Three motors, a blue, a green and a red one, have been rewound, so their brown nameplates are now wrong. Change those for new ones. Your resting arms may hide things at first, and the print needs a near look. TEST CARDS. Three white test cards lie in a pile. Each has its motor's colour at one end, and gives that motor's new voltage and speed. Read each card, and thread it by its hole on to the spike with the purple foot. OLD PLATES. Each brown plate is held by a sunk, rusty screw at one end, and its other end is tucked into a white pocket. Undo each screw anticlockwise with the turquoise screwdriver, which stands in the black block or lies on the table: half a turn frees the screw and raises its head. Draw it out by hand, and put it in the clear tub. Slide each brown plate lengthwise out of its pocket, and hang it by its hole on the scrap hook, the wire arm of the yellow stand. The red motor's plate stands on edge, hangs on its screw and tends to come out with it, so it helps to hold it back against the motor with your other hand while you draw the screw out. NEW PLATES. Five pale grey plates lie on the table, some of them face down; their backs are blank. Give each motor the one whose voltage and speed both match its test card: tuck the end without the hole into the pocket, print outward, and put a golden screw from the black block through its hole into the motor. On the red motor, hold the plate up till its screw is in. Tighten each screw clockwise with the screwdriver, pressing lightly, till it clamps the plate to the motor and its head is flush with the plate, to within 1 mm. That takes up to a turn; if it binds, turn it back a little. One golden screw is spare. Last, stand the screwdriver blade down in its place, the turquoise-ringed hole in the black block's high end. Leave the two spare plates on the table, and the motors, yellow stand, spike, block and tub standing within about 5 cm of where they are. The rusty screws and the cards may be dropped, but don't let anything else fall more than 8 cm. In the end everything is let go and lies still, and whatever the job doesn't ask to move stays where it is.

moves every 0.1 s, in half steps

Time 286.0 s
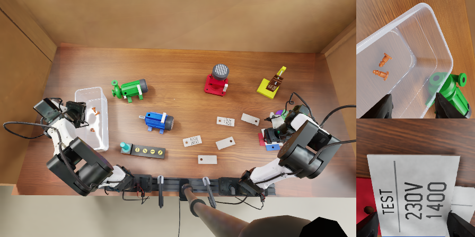C569 R610733314500600499599501511063 L391701342495572569534437569037

R502446502
R509420512502504498500
R532394550510514492500
R552382580513526489500
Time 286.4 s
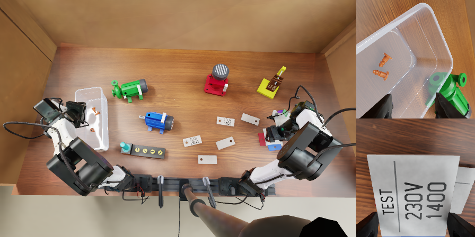C569 R610723314496600494600505508063 L391701342495572569534437569037

R563386597513536487500
R561398599510542492500
R553428592506544496500
R548446588506544496500
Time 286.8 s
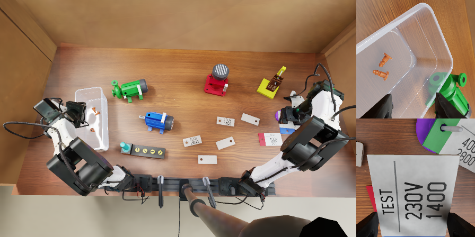C569 R621709329499600498599501489063 L391701342495572569534437569037

R542460578504540498500
R540476576504540498500
R542488580504540498500
R538494576504538498500
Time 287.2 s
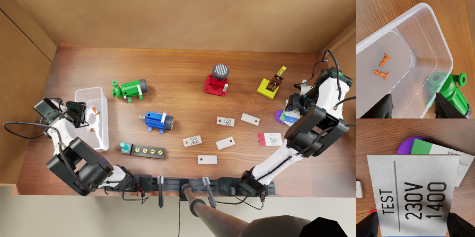C569 R628707340499600498595501470063 L391701342495572569534437569037

R533500566504536498500
R527500557504532498500
R520498549504526498500
R516498543504522498500
